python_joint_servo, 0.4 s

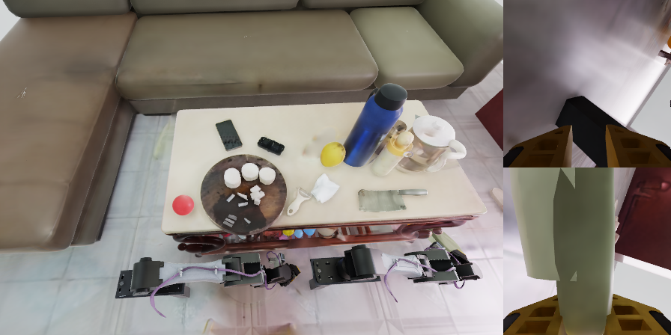R joints -92 209 152 27 -31 -116, 69 -933 164, 50 -75 -43, 37 -26 89, 16. L joints -86 206 122 47 -3 -114, 47 -218 72, 12 -78 -61, 43 -51 74, 19. Camera -107 -3 1290, 53 -3 -85, -6 -100 0
right.servo_j([-1.597, 3.644, 2.650, 0.473, -0.548, -2.020])
right.gripper.move(0.016)
left.servo_j([-1.502, 3.596, 2.122, 0.820, -0.060, -1.982])
left.gripper.move(0.019)

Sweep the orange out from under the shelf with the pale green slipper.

right.servo_j([-1.599, 3.646, 2.690, 0.373, -0.557, -2.030])
right.gripper.move(0.001)
left.gripper.move(0.018)
